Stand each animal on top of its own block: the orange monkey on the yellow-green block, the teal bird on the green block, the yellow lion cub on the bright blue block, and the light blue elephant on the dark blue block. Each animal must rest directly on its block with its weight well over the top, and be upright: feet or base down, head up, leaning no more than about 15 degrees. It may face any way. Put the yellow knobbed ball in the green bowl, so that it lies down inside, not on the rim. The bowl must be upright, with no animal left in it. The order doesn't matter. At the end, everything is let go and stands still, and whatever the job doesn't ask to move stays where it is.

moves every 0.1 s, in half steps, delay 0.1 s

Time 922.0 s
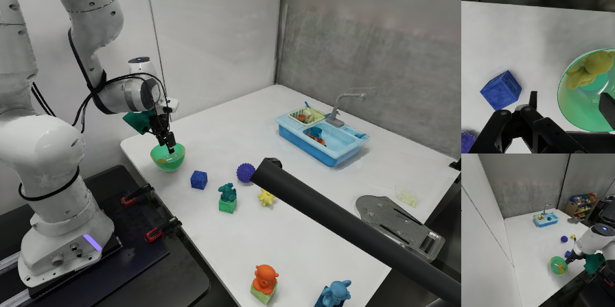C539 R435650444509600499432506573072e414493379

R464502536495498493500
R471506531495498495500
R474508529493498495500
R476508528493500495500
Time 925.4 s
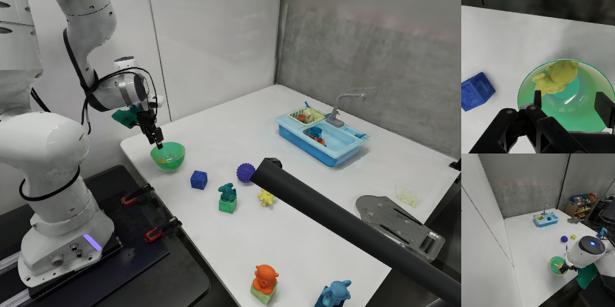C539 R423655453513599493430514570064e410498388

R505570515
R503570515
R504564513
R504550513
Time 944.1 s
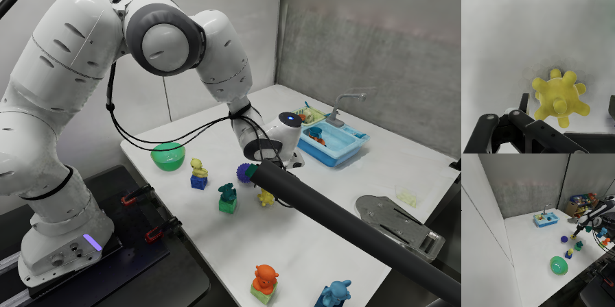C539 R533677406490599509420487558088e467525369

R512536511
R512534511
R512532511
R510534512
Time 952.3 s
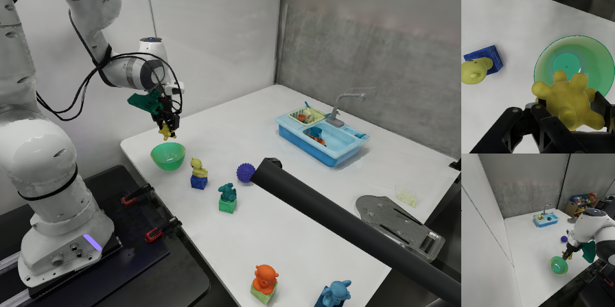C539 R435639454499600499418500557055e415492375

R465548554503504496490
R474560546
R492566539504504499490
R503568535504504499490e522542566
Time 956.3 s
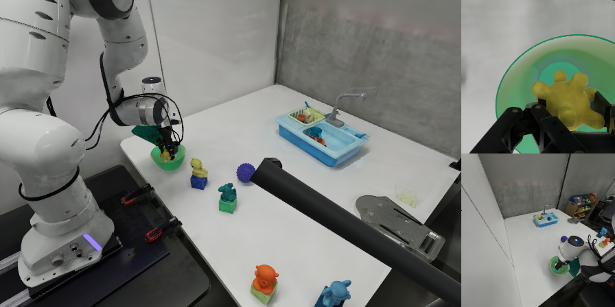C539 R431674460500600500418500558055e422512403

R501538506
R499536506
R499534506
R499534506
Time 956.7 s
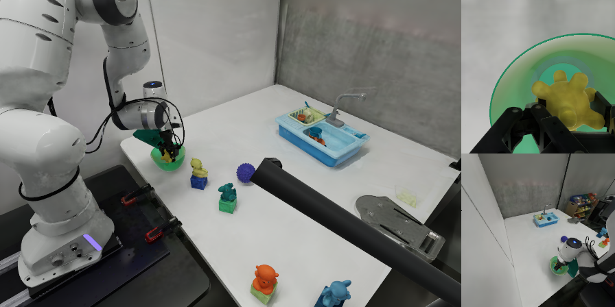C539 R431678460500600500418500558055e423515405

R499534504
R499530504
R499524504
R499518504
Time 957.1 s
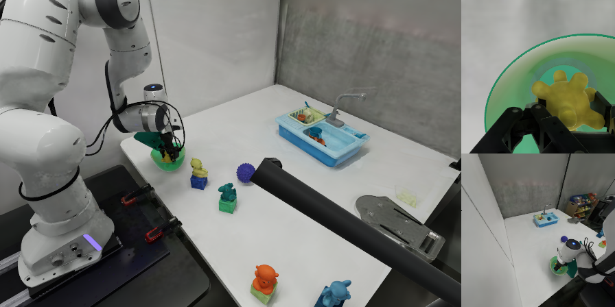C539 R431681460500600500418500558055e423517407

R499514504
R499512504
R500512502
R500510502
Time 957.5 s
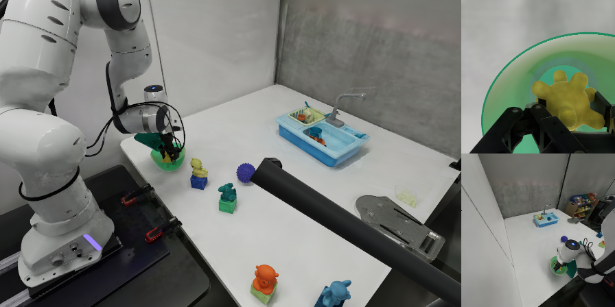C539 R431681460500600500419500558055e423518407

R500506500
hold
hold
hold
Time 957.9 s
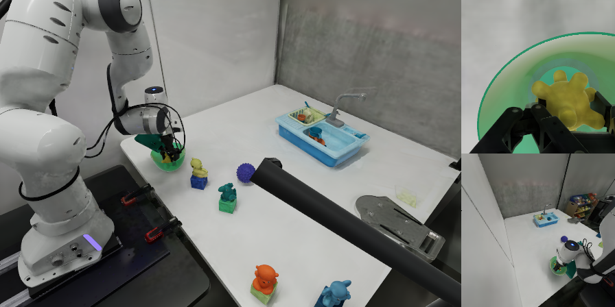C539 R431683461500600500419500558055e423519408

hold
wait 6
R500496500500500500523
R500496500500500500523
R500496500500500500523
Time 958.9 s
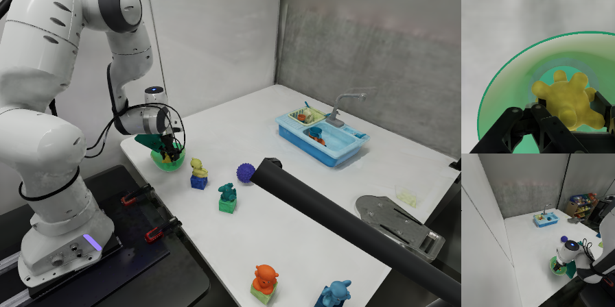C539 R431683461500600500419500558058e423519408

R500496500500500500516
R500496500500500500507
hold
hold
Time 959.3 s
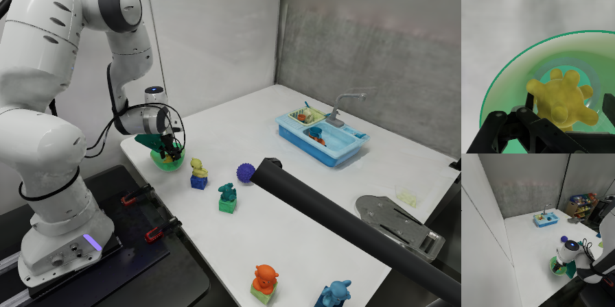C539 R431683461500600501419500558078e423519408

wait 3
R499500496
R499500496
R499472496
R499442496
R499414496
R497396493
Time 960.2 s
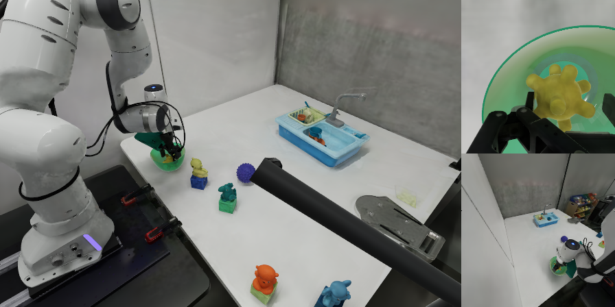C539 R431678462501600501419500558078e422515405

R503386495
R509384496
R525382507
R539380520
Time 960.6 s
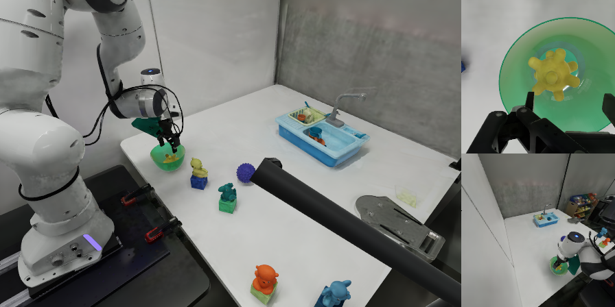C539 R432664463502600501419501559078e421507397

R553378533497498504500
R559378542497496505500
R561378553497496505500
R558380557499496506500
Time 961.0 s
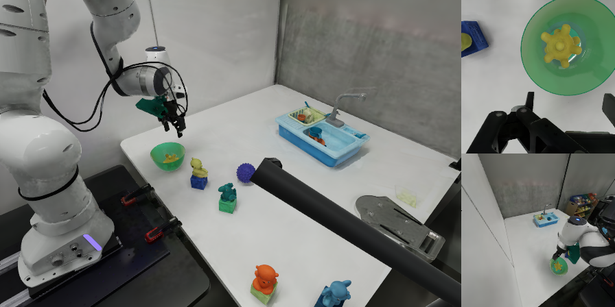C539 R442644468503600500420502560078e420498386

R555384560499496506500
R555386562498494508500
R555386562498494508500
R554386564500494508500
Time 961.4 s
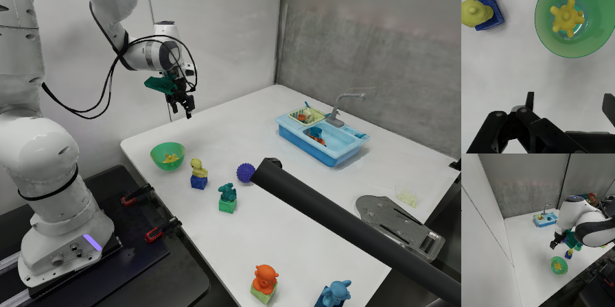C539 R451628475504600500420503560078e419495382

R554386566500494510500
R554388566500494510500
R534422552500494510500
R517460538500494510500
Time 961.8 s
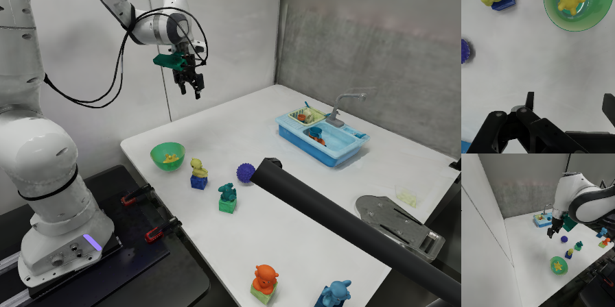C539 R462608483505600500420504560078e419495380

R499494524500494510500
R491510516500494510500
R491514516500494510500
R491514516500494510500
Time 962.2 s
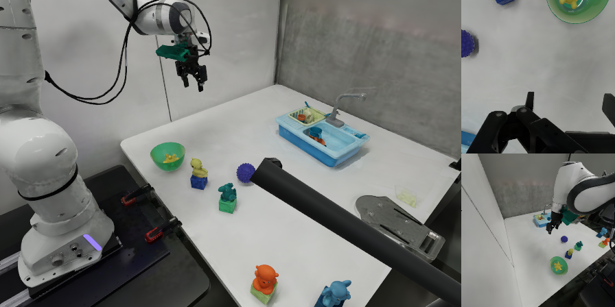C539 R463606484505600500420504560078e420495380

R495512515500494510500
R500508512501496506500
R502502509
R501498504
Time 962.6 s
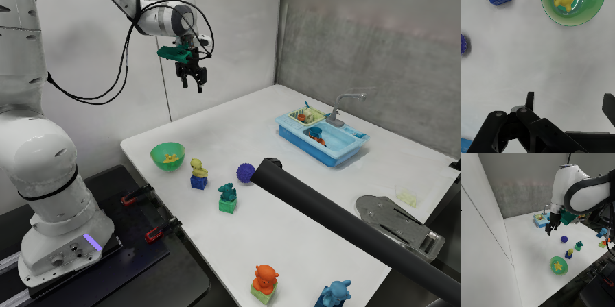C539 R462607486500600500419501558078e421496382

R498496500
R496496497
R499498496
R499498496
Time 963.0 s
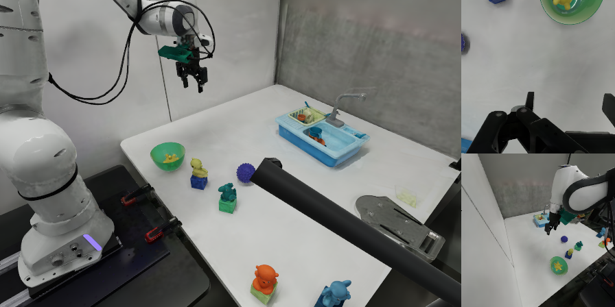C539 R462607487500600500418500558078e422497382

R499498496
R499498496
R499498496
R499498496
R499498496
R499498496
R499498496
R499498496
R499498496
R499500496
R499500496
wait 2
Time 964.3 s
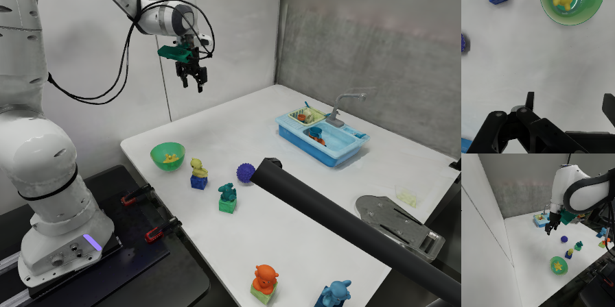C539 R461607486500600500418500558078e421496382

hold
hold
hold
hold
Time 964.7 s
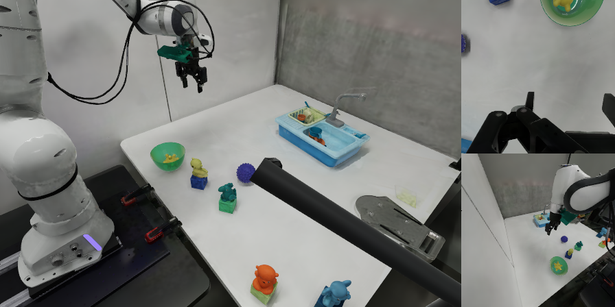C539 R461607486500600500418500558078e421496382

done
